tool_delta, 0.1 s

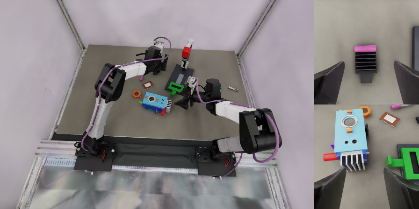R 129 757 464, -88 31 36, 38 3 92, 65. L 15 799 750, 26 54 80, 95 -1 -30, 88. Camera 869, 1 87 49, 100 -2 0

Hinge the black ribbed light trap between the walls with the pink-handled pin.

R500500500500500500501 L499499512503503499501
